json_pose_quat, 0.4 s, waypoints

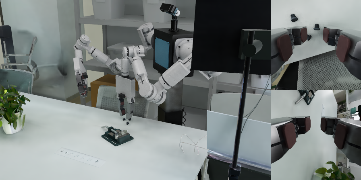R 607 -86 194, 10 85 -51, 41 43 80, 38. L 342 5 32, 0 0 -100, 36 -93 0, 52. Camera 903 1738 885, -32 -88 -34, -94 34 0
{"right": {"position": [0.607, -0.086, 0.194], "rotation": [0.060, -0.207, -0.845, -0.490], "gripper": 0.038}, "left": {"position": [0.342, 0.005, 0.032], "rotation": [0.001, 0.983, 0.183, -0.002], "gripper": 0.052}}

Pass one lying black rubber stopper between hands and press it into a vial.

{"right": {"position": [0.608, -0.089, 0.193], "rotation": [0.059, -0.209, -0.845, -0.489]}, "left": {"position": [0.330, 0.004, 0.036], "rotation": [0.016, 0.914, 0.405, -0.023], "gripper": 0.046}}
